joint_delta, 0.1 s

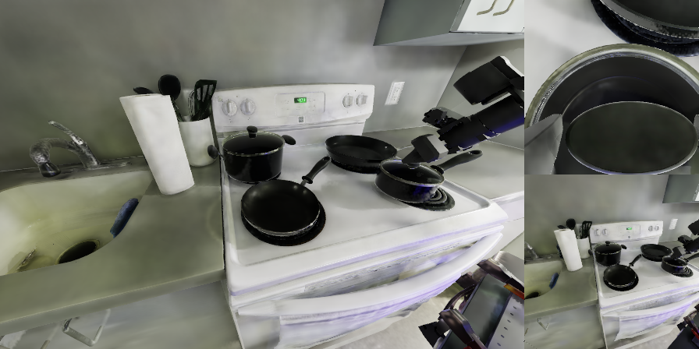R joints 10 95 93 -52 1 1, 425 74 126, 59 9 -81, 16 -99 0, 71. Camera 121 586 340, 83 -19 -53, -24 -97 -2

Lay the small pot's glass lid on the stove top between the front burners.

R500503504497500499459
